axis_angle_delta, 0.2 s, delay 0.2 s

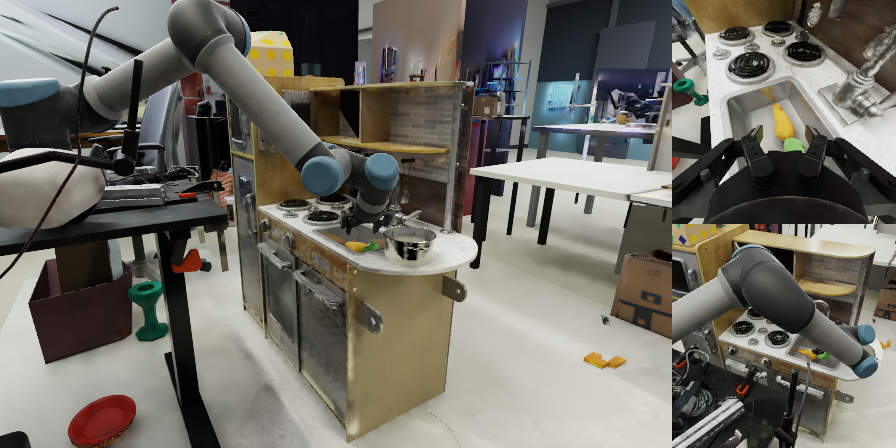R 725 -231 92, 25 66 -71, 94 -35 0, 66. Camera 150 -1117 437, 46 84 -30, 87 -48 0

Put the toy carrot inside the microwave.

position: 0.3 0.8 -1.3; rotation: -0.30 -0.53 0.79 7.4; gripper: 6.6
